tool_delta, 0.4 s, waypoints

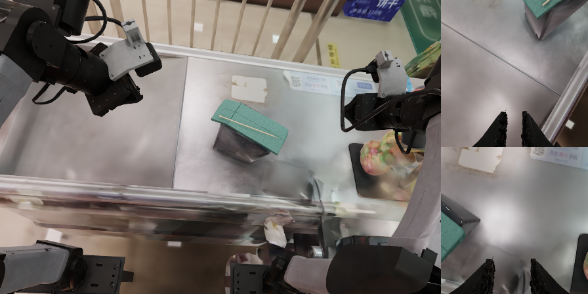R 341 438 315, -9 84 54, 99 1 16, 29. L -98 431 306, 48 83 30, 48 4 -88, 14. Camera 708, 13 89 44, 99 -14 0

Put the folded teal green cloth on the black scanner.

R500500500500500500501 L495497504501499499501
